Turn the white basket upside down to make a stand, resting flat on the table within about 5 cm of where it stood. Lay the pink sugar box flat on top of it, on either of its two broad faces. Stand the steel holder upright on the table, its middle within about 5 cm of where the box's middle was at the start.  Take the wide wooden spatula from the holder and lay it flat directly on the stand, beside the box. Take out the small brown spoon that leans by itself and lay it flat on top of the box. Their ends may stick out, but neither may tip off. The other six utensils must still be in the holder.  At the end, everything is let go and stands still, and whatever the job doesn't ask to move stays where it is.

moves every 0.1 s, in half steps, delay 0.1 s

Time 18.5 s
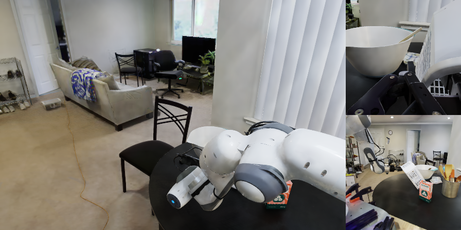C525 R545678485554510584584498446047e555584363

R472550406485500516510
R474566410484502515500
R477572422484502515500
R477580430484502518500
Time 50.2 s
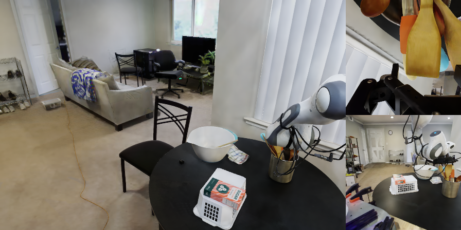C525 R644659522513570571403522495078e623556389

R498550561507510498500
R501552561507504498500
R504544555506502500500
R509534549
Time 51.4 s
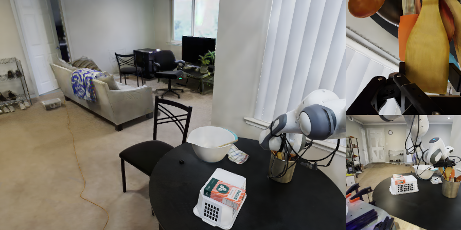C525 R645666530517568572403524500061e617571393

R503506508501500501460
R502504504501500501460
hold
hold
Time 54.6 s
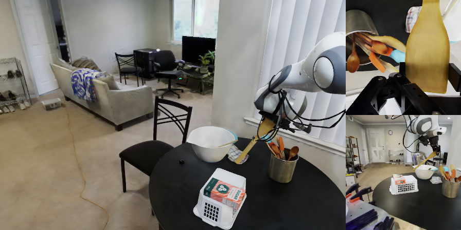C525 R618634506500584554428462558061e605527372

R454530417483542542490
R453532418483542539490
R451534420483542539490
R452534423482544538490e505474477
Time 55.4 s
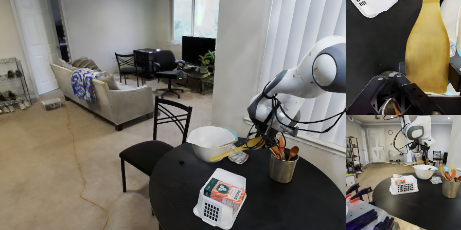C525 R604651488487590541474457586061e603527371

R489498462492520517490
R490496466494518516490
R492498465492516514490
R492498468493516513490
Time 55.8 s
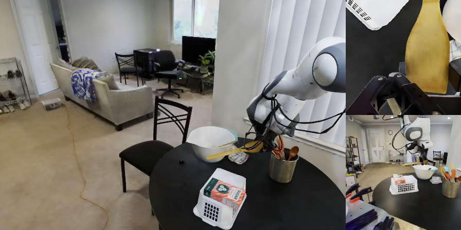C525 R602653486485591540482458589061e603527371

R493496469493514513490
R493496472495514512490
R495498473495514512490
R496498475493512510490
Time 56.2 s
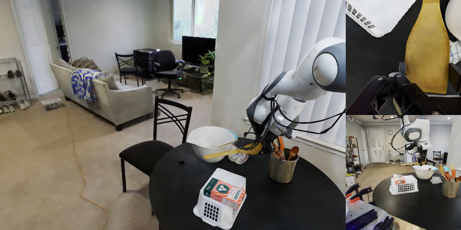C525 R600655484483591538489460591061e603527371

R499494477495510509490
R501490482497508506490
R504488484499506504490
R504488484499506504490
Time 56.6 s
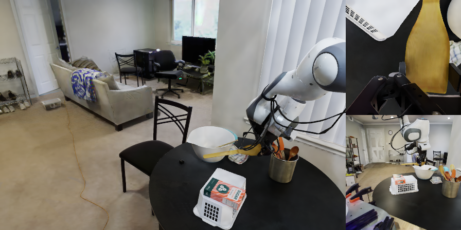C525 R599656483482591537492461592061e603527371

R505488486499504504490
R505488486499504504490
R504488487
R501486487
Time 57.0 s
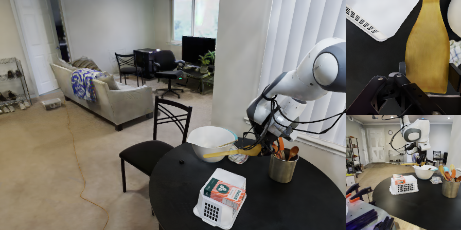C525 R600657482482591537494462592060e604526371

R498486490
R498490493
R498496496
hold
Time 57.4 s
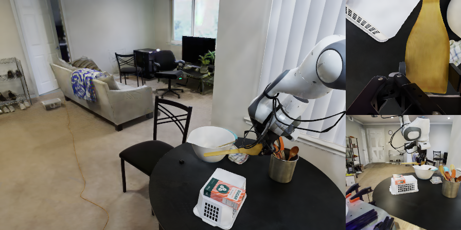C525 R600654481481591537495462592060e604525369

R501504501
R500504503
R502504504
R502504504
R502504504
R502504504
R500504503
R500504503
R500504503
R502504504
R502502504
R500502506
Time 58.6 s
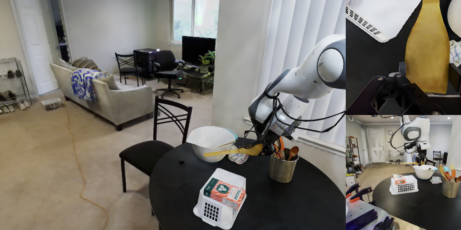C525 R600655480481591537495462592060e604524369

R500500506
R500500506
R500500506
hold
hold
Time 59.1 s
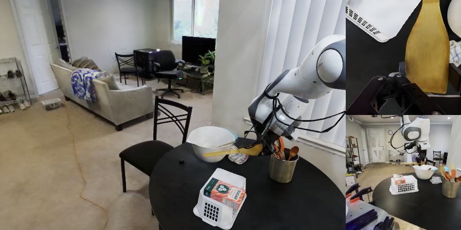C525 R600655481481591537495462592060e604525369

hold
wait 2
R488520483492514509490
R476540470487526518490
R464560459480536525490
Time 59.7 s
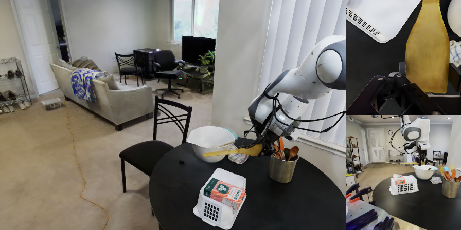C525 R599656480480591536498463593060e604525370

R457570452477542528490
R458576451474544528490
R461576453473546529490
R464576456471546528490
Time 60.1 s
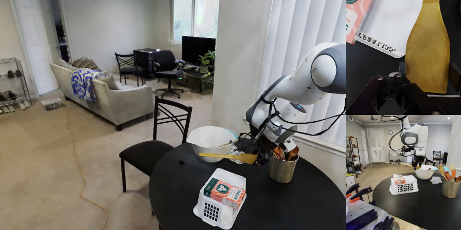C525 R593668472473592530522476594060e603529373

R467576462471546528490
R470580470471544525490
R475586477474542522490
R482570487481532518490
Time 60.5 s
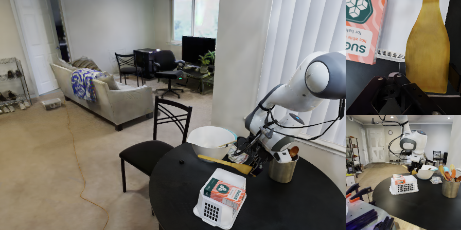C525 R589678467467592524541491591060e603534377

R488570495488522510490
R494564500493514507490
R496560504496508504490
R499542504499506501490
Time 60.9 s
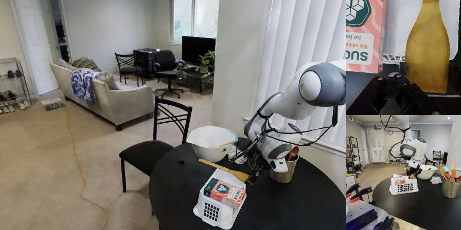C525 R587688465464591521550499587060e603540381

R500538506
R502532504
R502530504
R503530503
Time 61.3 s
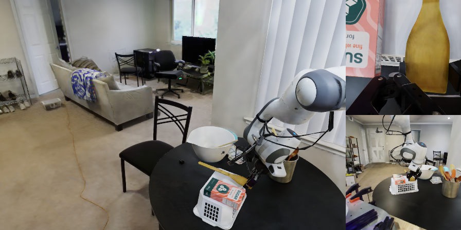C525 R586694465463591521551501586060e603545384

R506526503
R507526501503502497490
R507524501
R509522502
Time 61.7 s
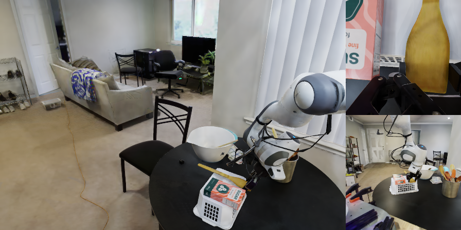C525 R586698465462590521551501586060e604548385

R509516502
R507512501
R507508501
R506506500
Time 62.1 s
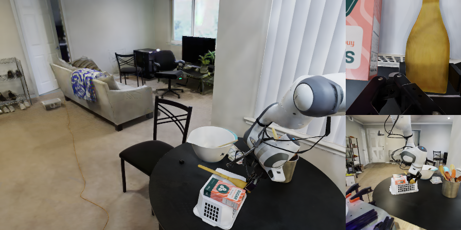C525 R586700466462590521551501586060e604550386

R506506500501502496515
R507506498501502496515
R507506498501502496515
R506504497500502497508
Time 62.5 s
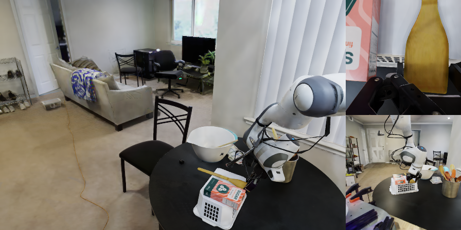C525 R586700466463590522551500586071e604550386

R503502497
hold
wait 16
R512468492501498499500
R526440486501496496500
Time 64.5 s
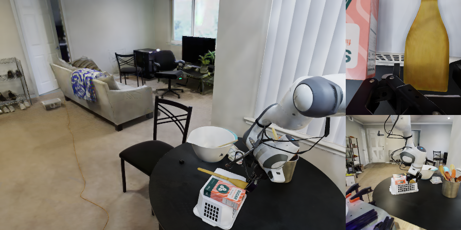C525 R587700466464591522552500586075e604550386

R549424494506484484500
R568416500510472474500
R580426511514464467500
R581440515514460464500
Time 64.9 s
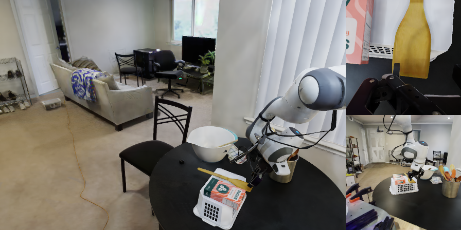C525 R595689469470592525545491589075e605543383

R561462507510466468500
R563472512510466468500
R567476519511462464500
R556482516509468470500
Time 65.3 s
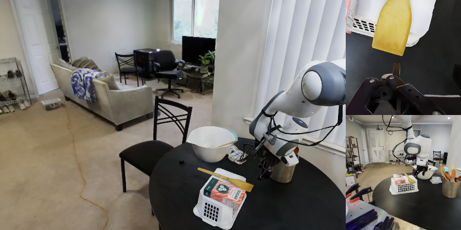C525 R605683473479594527529479593075e605539380

R560480523510466468495
R566476531511464467495
R556480527510468471500
R561480534510466471500
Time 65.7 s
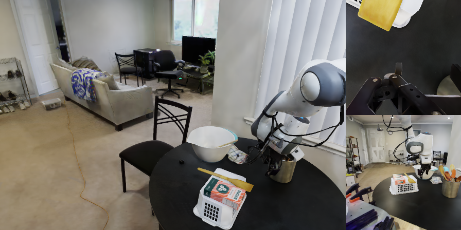C525 R614680477489595530513471595070e604539380

R568478541513464468500
R557482536512468473500
R563484541512466470500
R568486547511462467500
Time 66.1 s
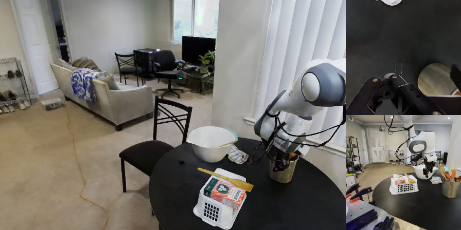C525 R622676481495594534499466594070e605539380

R560492541510468471500
R567494545512466470500
R574496552511464467500
R561502546510468471500
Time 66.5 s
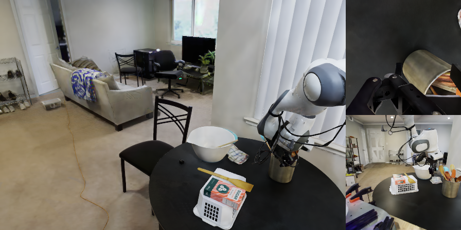C525 R632672486504591541479461590070e608539381

R563504550510466471495
R567502554511464467495
R556504549510468471500
R562504551512466470500e550538522
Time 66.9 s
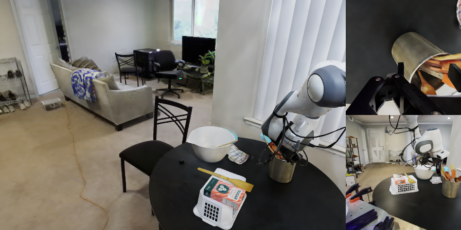C525 R641670491509589546464460584065e612541383

R567504557513464468500
R556506549509468473500
R564508554510466471500
R568506560511464467500
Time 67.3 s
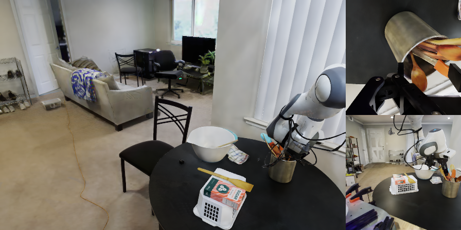C525 R650668496514584552448461576065e619544385

R553508552512468473500
R559514554512468470500
R559516554512468470500
R554518553510468471500
